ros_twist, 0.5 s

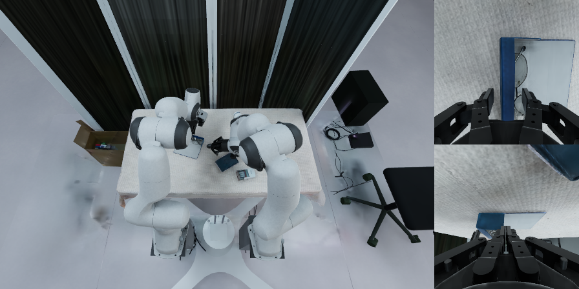R 462 60 60, 23 81 -54, -96 28 0, 1. L 552 177 45, -25 7 -97, -93 27 26, 40. Camera -175 30 1255, 48 -1 -88, 2 -100 2

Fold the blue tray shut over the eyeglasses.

right_twist: {linear: {x: -0.001, y: 0.001, z: 0.000}, angular: {x: 0.00, y: 0.00, z: 0.00}}
right_gripper: {position: 0.000}
left_twist: {linear: {x: -0.002, y: -0.001, z: 0.000}, angular: {x: 0.00, y: 0.00, z: 0.00}}
left_gripper: {position: 0.000}
